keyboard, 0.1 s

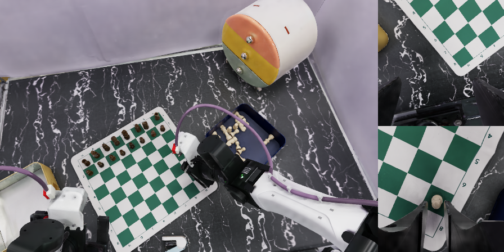R 17 714 169, -59 74 31, 49 3 87, 22. L -230 601 -2, 4 82 57, 100 1 -8, 93. Camera 754, 0 92 40, 100 0 0

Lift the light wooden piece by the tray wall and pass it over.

R> r4
